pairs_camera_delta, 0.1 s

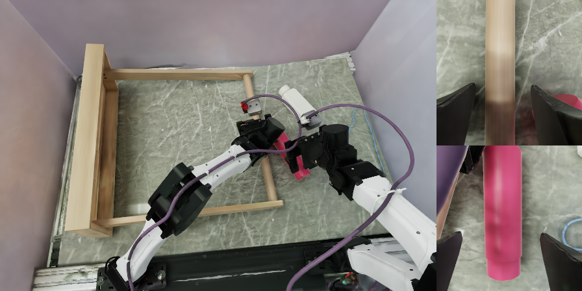R 256 21 786, -28 -31 91, 91 -40 15, 86. L 147 -46 894, 11 -48 87, 94 -23 -25, 59. Camera 833, -2 -40 -92

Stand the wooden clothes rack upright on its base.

R: position x=+0 y=+0 z=+0 rotation rx=-0.3 ry=+0.1 rz=+0.2 | L: position x=+0 y=+0 z=+0 grip=-5
